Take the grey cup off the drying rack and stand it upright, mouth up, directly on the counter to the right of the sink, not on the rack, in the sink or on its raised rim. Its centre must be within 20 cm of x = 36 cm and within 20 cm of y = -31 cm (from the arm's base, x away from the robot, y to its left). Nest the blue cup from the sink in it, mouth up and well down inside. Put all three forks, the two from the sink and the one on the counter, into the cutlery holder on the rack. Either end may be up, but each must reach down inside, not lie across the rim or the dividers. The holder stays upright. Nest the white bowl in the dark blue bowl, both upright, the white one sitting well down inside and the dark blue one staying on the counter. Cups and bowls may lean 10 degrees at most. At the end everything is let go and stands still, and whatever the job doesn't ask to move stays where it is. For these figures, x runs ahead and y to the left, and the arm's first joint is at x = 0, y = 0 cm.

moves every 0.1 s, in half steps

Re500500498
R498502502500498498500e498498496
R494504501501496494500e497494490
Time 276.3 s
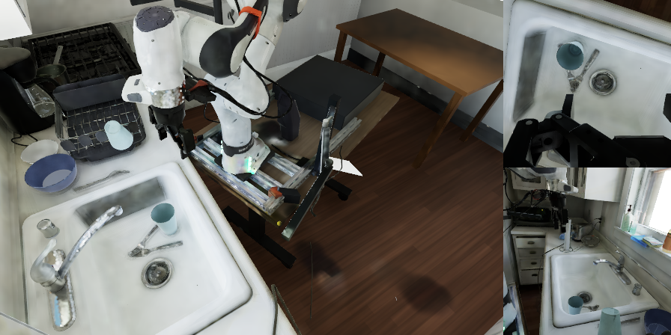C548 R449638390489599506574512434088e515569491

R490506503503492490500e496490482
R485510505504490484500e493486473
R481510506504488480500e491482465
R477510506502486474500e488478457
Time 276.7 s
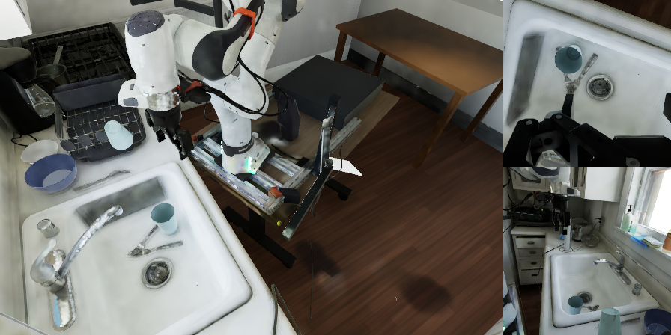C548 R447640391494600507577509437088e514568488

R475508506501482470500e483476450
R471506505499480468500e477474444
R469504505497478466500e472472439
R465506505496476461500e466470434
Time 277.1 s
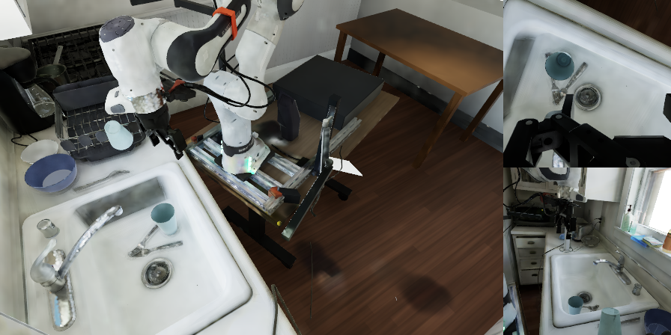C548 R444643393505600507583500444088e512566483

R461506506494476459500e458470430
R457506506488474459500e451470427
R451506505484474458500e443470428
R447504507478474458500e436472430
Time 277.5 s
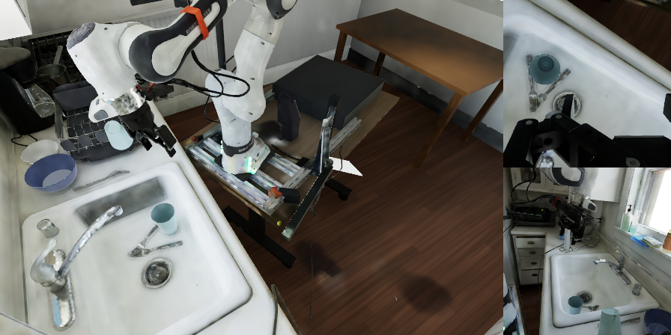C548 R438646395522597504587482454088e508562475

R443504509474474457500e430476431
R439504510468474459500e424478435
R434504514462474460500e417482438
R430504515457476464500e411486443
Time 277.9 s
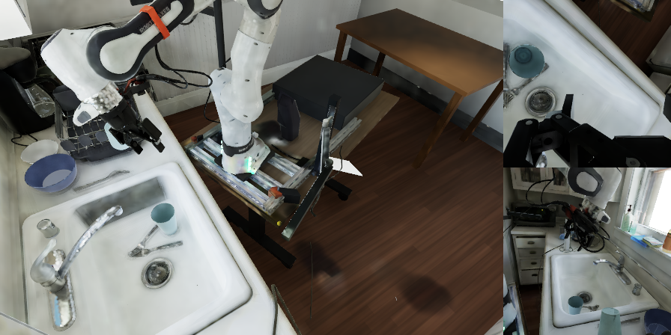C548 R429649398542590493586458471088e498559466

R426502519451476467500e406490449
R420502522447478471500e402494455
R417502526442482474500e399498460
R413504532440484480500e397502468
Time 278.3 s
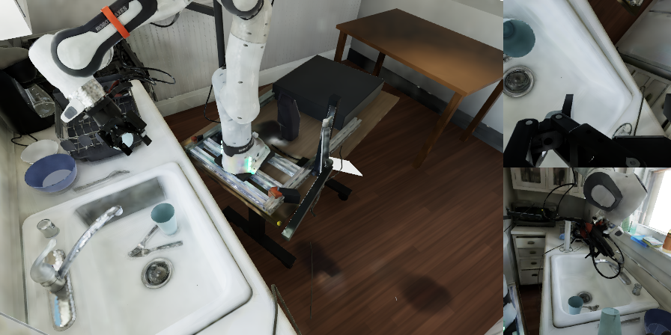C548 R420651402554582479582443490088e488558461

R410504536437486486500e394506476
R408504541434488492500e395510484
R407504545434492496500e394514492
R407506551434494502500e396518500
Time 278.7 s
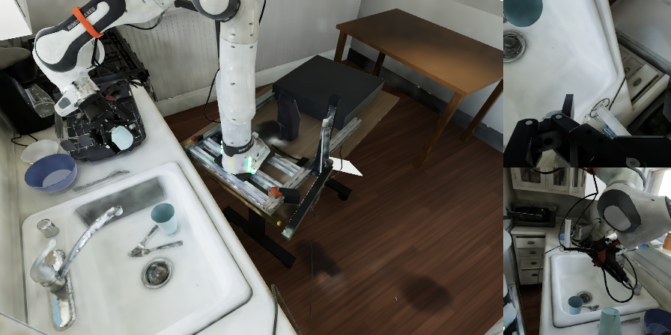C548 R407654410559568457579440514088e473559459

R406508557435496506500e399522506
R408508564437500512500e402526513
R409510566438502516500e408528517
R413510570440504520500e413530524
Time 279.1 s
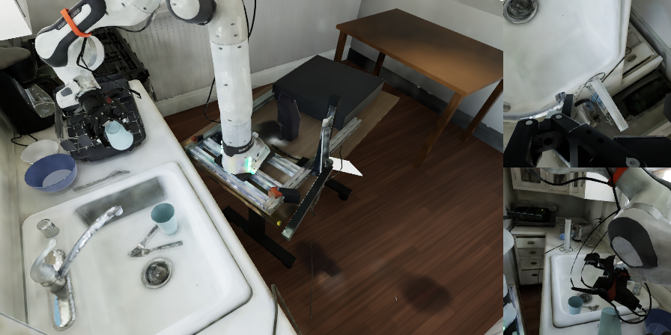C548 R395658420555555438582452530088e461562460

R419510573444504523500e417532528
R423510575447506525500e423532533
R429510574451508528500e431534534
R433510572453508530500e436534536
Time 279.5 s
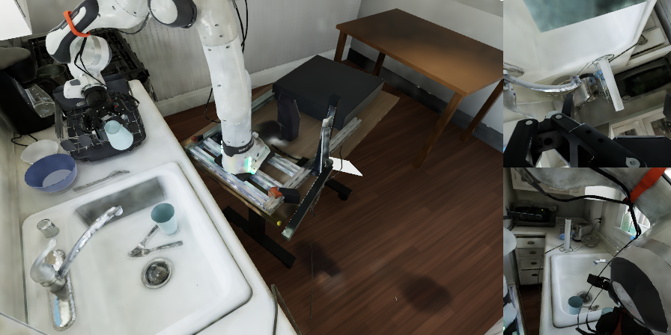C548 R387661430547546425588467535088e452565464

R439508571459508530500e442532535
R445508569463508529500e448532535
R452506564467508527500e455530534
R456504558471508525500e461528530
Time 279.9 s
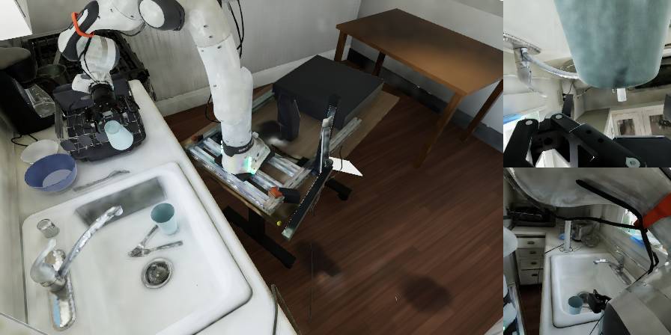C548 R380665442536538415593487534088e445569469

R463502551474508524500e467524527
R468498541478506520500e474520524
R473496532482504516500e480516518
R478492522487502513500e485512515
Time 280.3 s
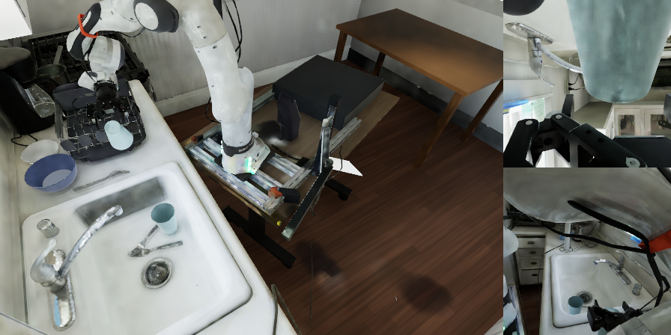C548 R377667448530533411595498531088e442572472

R483488512491502509500e489508509
R487486507493500507500
R489484505493500505500
R489484505493500505500
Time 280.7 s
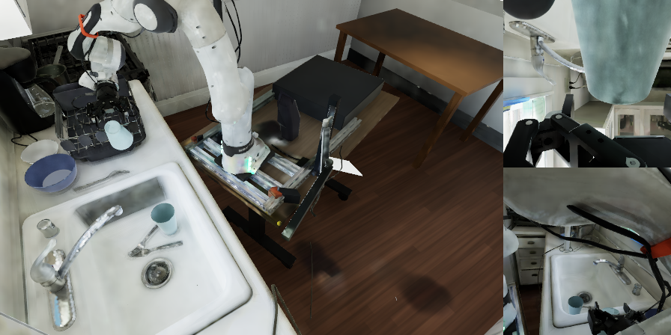C548 R376667449529533410595500531088e441572473

R489484505494500503500
R491488505
R494494503
R496498502
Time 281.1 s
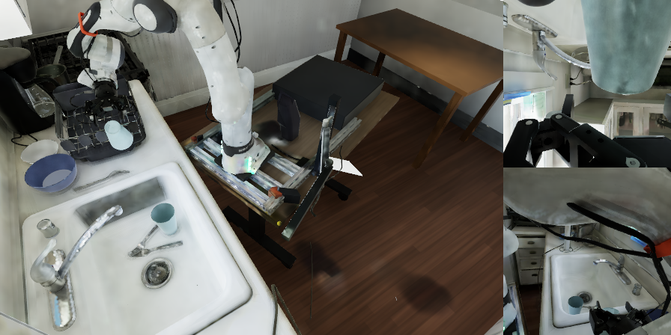C548 R375665449529531409595502531088e441572473

hold
hold
hold
hold
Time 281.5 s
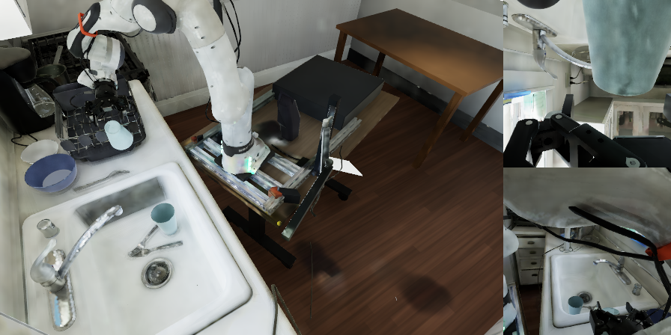C548 R375665449529531409595502531088e440573473

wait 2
R505512492502500502500
R509524485
R512530481
R512534479502500504500
R503554494
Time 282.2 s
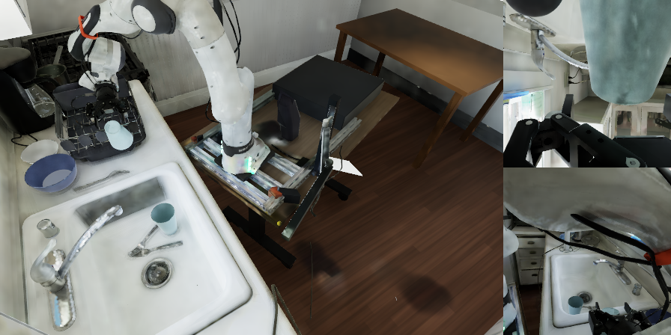C548 R376668448530530409595503532088e439574474

R495574512
R493568513
R492558517
R490546517
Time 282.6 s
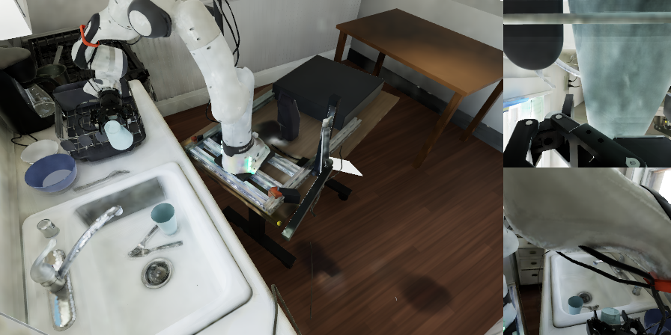C548 R376675450529530409595504532088e436577475

R489532515e490512517
R489524511506502503500e498506518
R491518509506502503500
R497516508506500501500
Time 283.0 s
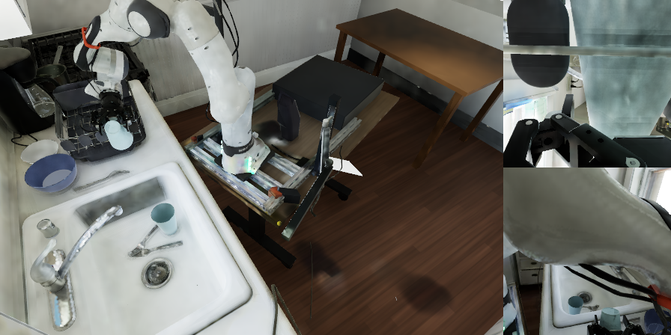C548 R374678451527529408595505530088e434578477

R500514504506498501500
R500514502508498501500
R500514500508498499460
R502514502508498499460
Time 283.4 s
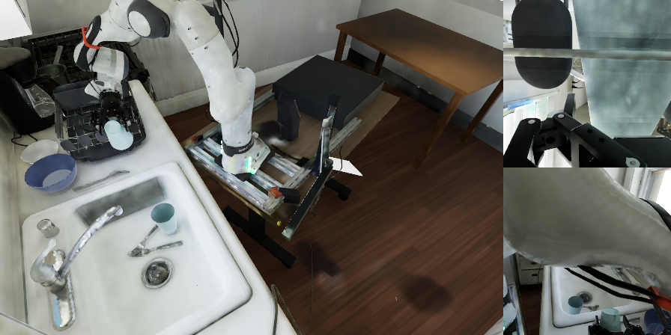C548 R374678451527530408595505530085e434578477

R504512502506498499460
R504508502504498498460
R502504502504500498460
R502504502502500498460
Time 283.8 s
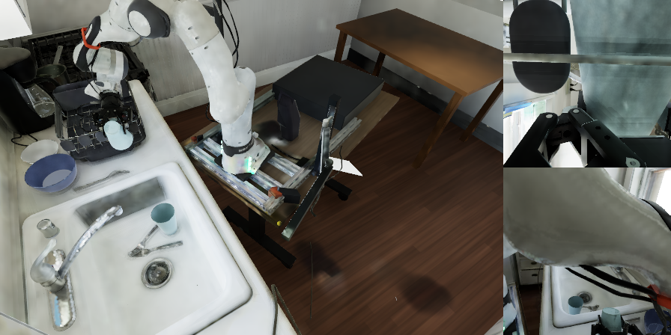C548 R374679451528531409595505531065e435578477

R502504502502500498460
R502504502
R502504502
R502504502
R502504502
R510476483
R518450463
R525424446
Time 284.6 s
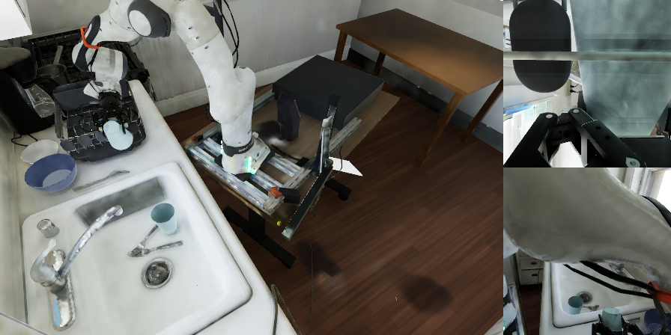C548 R374678451529532410595503531065e436577477

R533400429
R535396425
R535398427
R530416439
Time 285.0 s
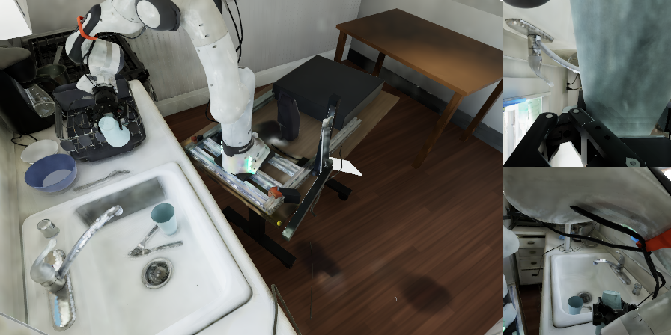C548 R377667443531534411594501533064e443571473

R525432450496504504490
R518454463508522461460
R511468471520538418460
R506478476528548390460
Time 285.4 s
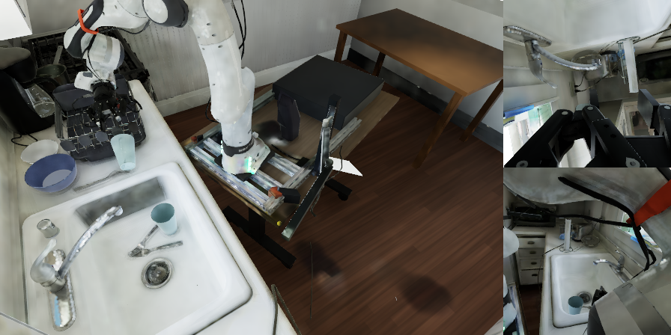C548 R379662440531535411594477524041e448568471

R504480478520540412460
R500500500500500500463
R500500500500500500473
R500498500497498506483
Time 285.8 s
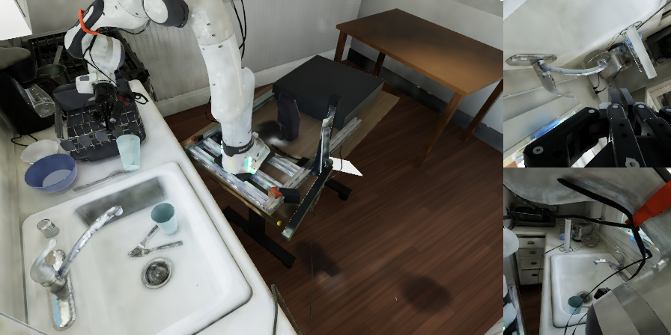C548 R379663441530536412589456513003e448567471

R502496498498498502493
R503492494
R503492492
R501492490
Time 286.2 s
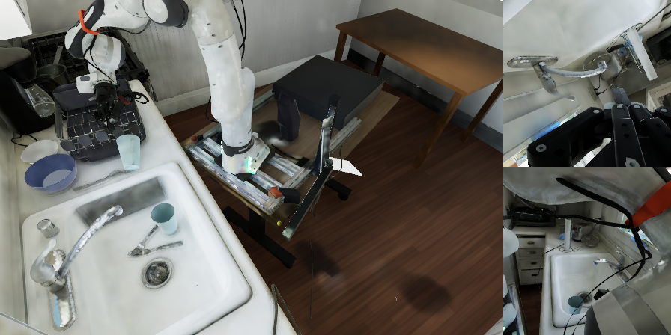C548 R380663441530536412589456512000e448567471

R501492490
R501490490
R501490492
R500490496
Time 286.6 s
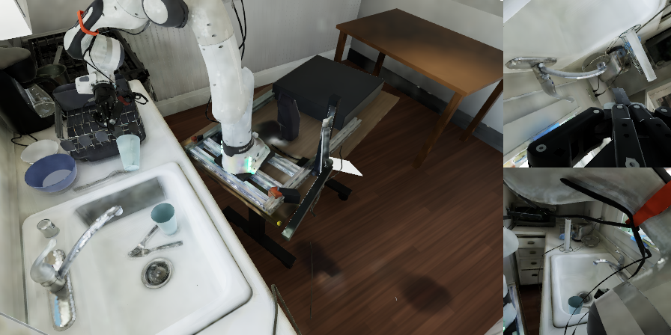C548 R380664440531537412589456513000e448567470

R500490498494500501500
R498490500
R496492500
R496496500
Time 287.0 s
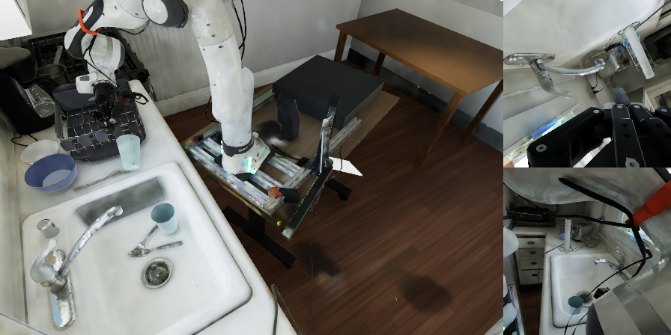C548 R380663440531535412589457514000e448567470

hold
hold
hold
hold
R492520499513496507515
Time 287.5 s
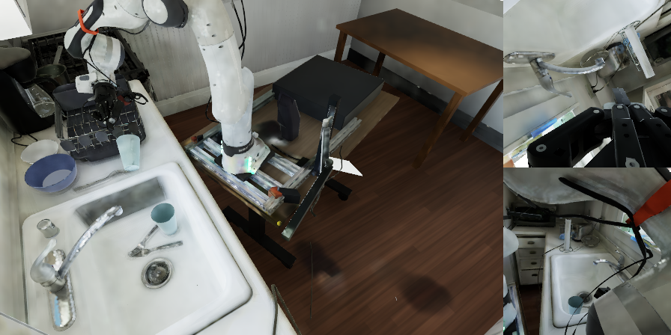C548 R380662440531535411589457514001e448567470

R486538501527490515515
R480556500540486520528
R482564498550480523518
R484564498554478525531
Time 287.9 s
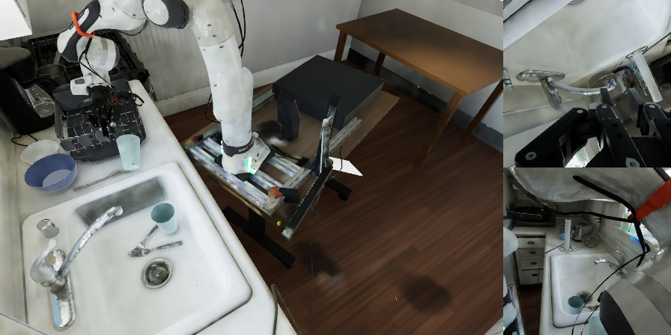C548 R376670440532550419592463513028e448567468

R484560500554478527523
R485556505554480527528
R489554507554482527519
R497552510554484527530
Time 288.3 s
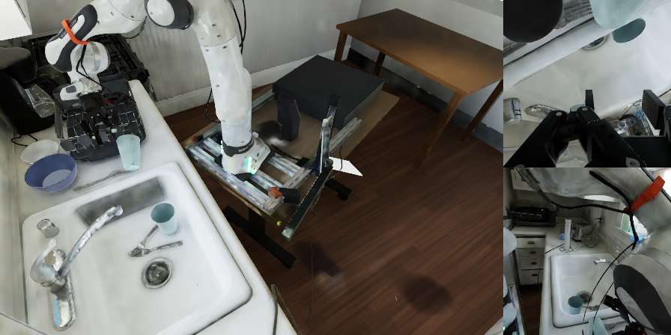C548 R372679439532571437595472516057e450566464

R503548508554486525524
R511542509554486527525
R515536511554486527516
R523528512553486529508
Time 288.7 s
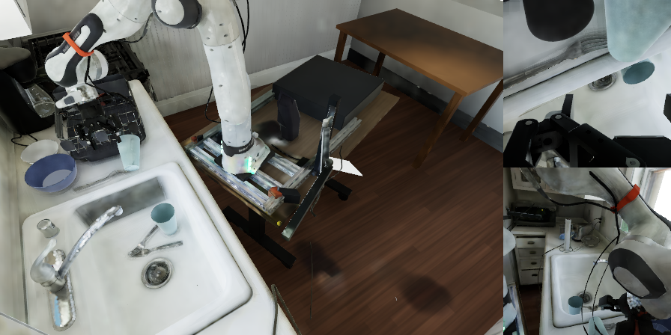C548 R371686440527587459596479519088e454564460

R529520513551486531500
R537512516549486533500
R543504516549486535500
R547496516545488532500
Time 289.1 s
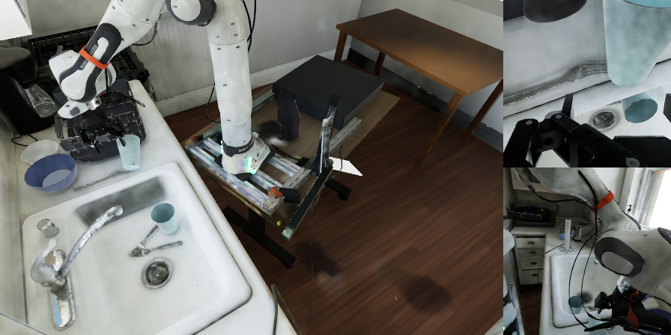C548 R373690442518597483596486524088e462561458

R547492514541490532500
R543490512534490527500
R533490511524494522500
R527490509520494520500
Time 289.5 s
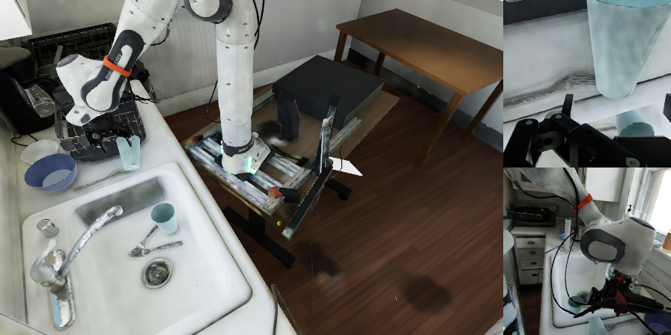C548 R378690443509600499596491527088e471559458

R523492510520496520500
R523492508524494522500
R526492506524494522500
R524492504518494520500
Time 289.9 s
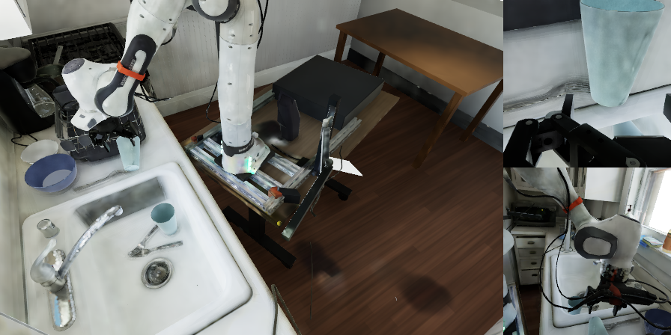C548 R380690444504600508595494530088e475558457

R518490502513496515500
R512490503507498513500
R506490505505500513500
R504492502503500510500
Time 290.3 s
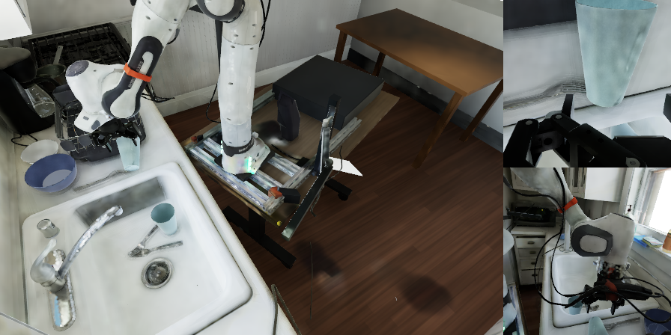C548 R382689444501599512595496531088e478558457

R504494502503500510500
R504494502503500508500
R504494502501502506500
R502496502
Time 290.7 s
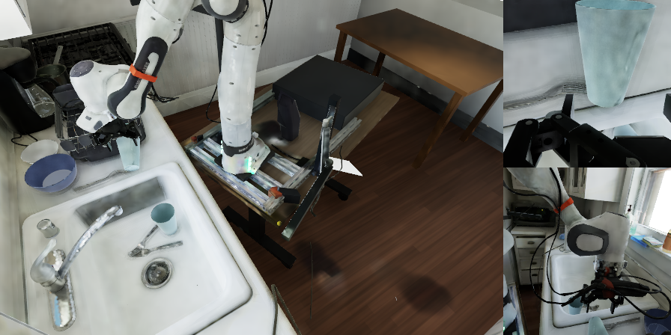C548 R382689444497599513595499531088e480558457

hold
hold
R498502502
R498504500
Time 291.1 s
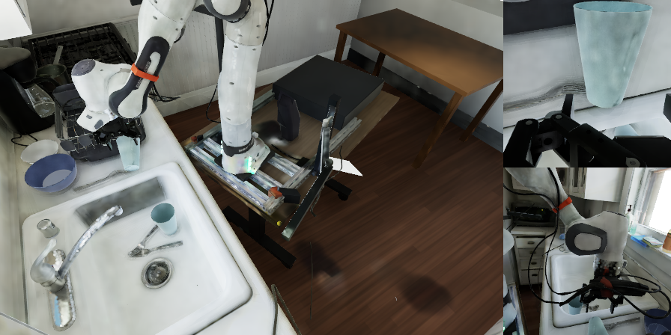C548 R382688445496599513595500530088e481558457

R498504500
R498504498
R498504498
R498504498
R498504500
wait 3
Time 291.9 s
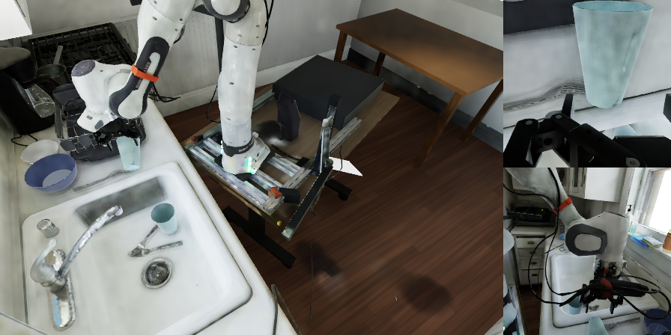C548 R383689445497599513595499530088e481558457

hold
R496498500
R496498500
R496496500
R496498500
R493518513492500497500
R487538527484500495500
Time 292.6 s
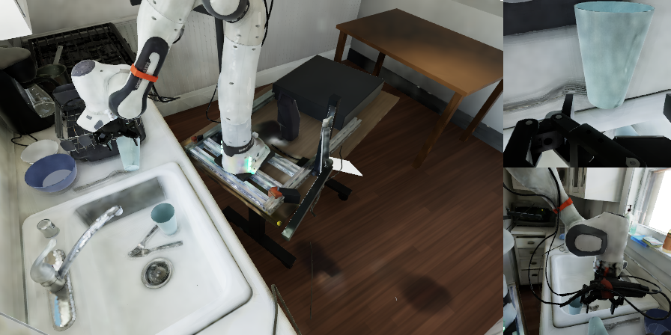C548 R382689445497599513595500530088e480558457

R487546531480498494500
R489548531480498494500
R492560517486498495500
R497570506490498497500
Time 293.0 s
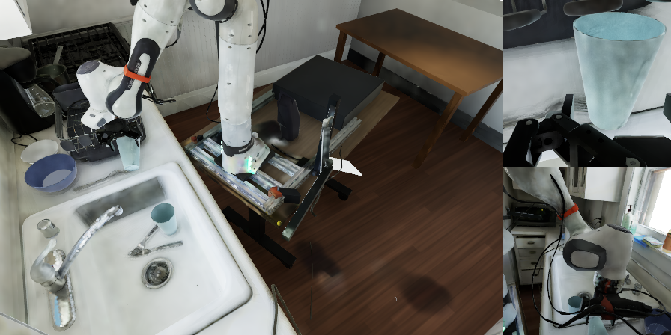C548 R380696450499600505596500530088e473559458

R498574496494498497500
R503576494
R504560496
R504542498
